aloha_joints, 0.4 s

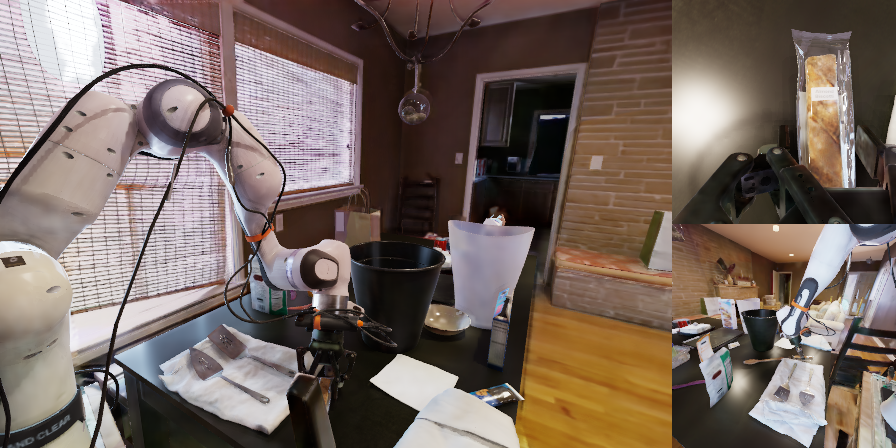R joints 9 33 -18 -122 -12 134 -35, 457 -143 23, -36 -27 -89, -61 79 0, 54. Camera 19 -610 556, 69 69 -21, 71 -71 1
[0.151, 0.575, -0.315, -2.134, -0.218, 2.337, -0.610, 0.61]

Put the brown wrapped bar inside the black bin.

[0.137, 0.597, -0.310, -2.158, -0.211, 2.418, -0.611, 0.60]
